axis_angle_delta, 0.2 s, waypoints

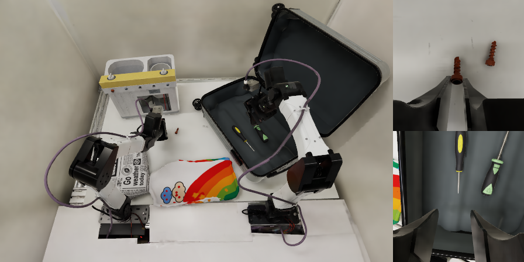R 327 -240 228, 36 27 -89, 59 -81 -1, 42. L 377 169 48, 74 -12 -66, -1 -99 16, 13. Camera -174 -17 949, 53 2 -85, 1 -100 -2

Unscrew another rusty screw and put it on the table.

right rotation: 0.48 0.51 0.72 0.1
left position: 1.3 -0.6 -0.7; rotation: -0.94 -0.10 -0.34 1.7; gripper: 0.0
